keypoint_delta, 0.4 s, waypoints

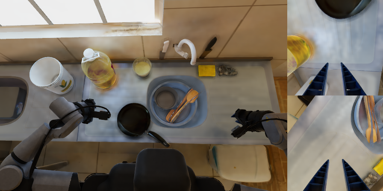R 425 944 149, -16 97 18, -65 -24 72, 30. L -333 902 193, 5 97 25, -17 25 -95, 28. Camera 1054, -7 95 29, 100 7 0

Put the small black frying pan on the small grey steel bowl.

R384509560498501493483498490 L499501499498500495500498504
